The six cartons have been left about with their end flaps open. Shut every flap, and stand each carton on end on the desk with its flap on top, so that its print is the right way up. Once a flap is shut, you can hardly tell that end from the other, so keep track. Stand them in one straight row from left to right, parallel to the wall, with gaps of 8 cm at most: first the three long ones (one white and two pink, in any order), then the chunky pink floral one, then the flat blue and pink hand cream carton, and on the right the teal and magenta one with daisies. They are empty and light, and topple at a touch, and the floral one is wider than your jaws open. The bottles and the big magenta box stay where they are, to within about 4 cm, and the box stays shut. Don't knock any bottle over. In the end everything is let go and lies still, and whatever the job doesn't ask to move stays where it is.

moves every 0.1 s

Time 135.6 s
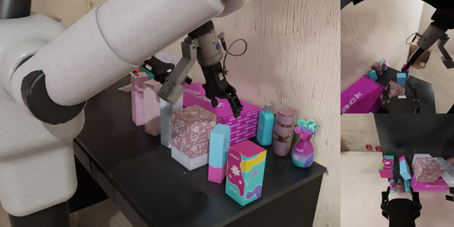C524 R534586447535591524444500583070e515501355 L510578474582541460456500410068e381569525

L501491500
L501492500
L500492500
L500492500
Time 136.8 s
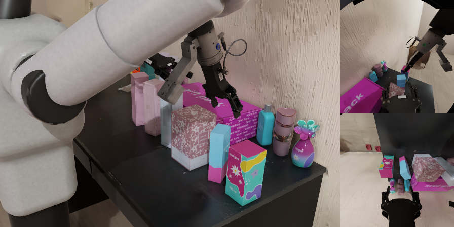C524 R534586447535591524444500583070e515501355 L511574474582541460456500410069e383570525

hold
hold
hold
hold
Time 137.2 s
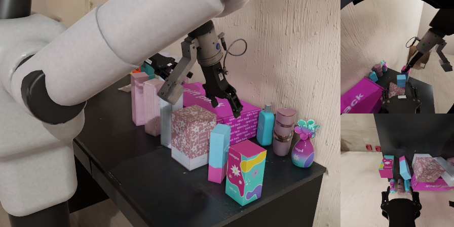C524 R534586447535591524444500583070e515501355 L511574474582541460456500410069e383570525

hold
hold
hold
hold
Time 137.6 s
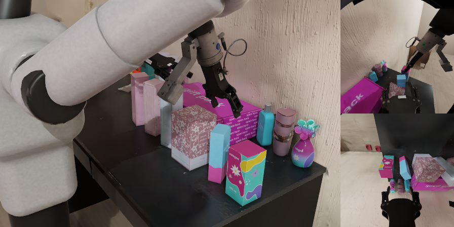C524 R534586447535591524444500583070e515501355 L511574474582541460456500410069e383570525

done
